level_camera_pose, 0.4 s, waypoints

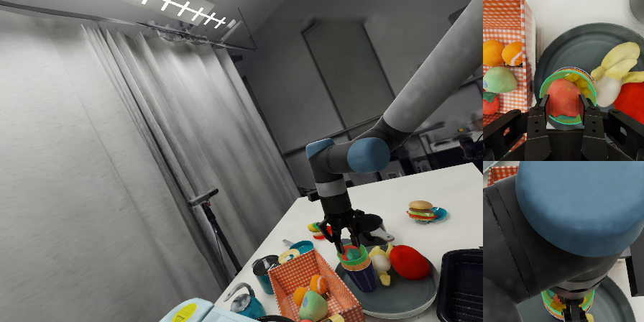R 151 375 566, -15 99 -3, 98 16 10, 35. Camera 517, -3 6 100, 90 43 0
R538594391485599497598516510035

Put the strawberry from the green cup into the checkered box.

R527580385489599500597511478035
